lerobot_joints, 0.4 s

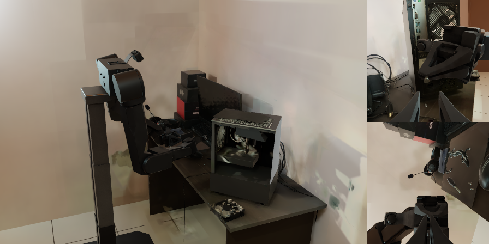R joints -9 -1 23 -75 -77 13 50, 390 96 182, 26 96 -13, 20 -19 -96, 3. L joints 13 -33 -42 66 8 -34 56, 371 136 163, 41 -88 24, -89 -44 -9, 19. Camera -334 -1645 967, 35 87 -34, 93 -37 0
{"right_j1.pos": -8.8, "right_j2.pos": -1.4, "right_j3.pos": 22.8, "right_j4.pos": -74.6, "right_j5.pos": -77.2, "right_j6.pos": 12.8, "right_j7.pos": 50.4, "right_grip.pos": 3, "left_j1.pos": 12.8, "left_j2.pos": -32.9, "left_j3.pos": -41.9, "left_j4.pos": 65.7, "left_j5.pos": 8.3, "left_j6.pos": -33.8, "left_j7.pos": 56.3, "left_grip.pos": 19}

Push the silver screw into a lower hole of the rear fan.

{"right_j1.pos": -8.7, "right_j2.pos": -1.4, "right_j3.pos": 22.8, "right_j4.pos": -74.6, "right_j5.pos": -77.3, "right_j6.pos": 12.8, "right_j7.pos": 50.4, "right_grip.pos": 0, "left_j1.pos": 12.9, "left_j2.pos": -32.9, "left_j3.pos": -41.8, "left_j4.pos": 66.2, "left_j5.pos": 8.8, "left_j6.pos": -33.9, "left_j7.pos": 55.8, "left_grip.pos": 19}
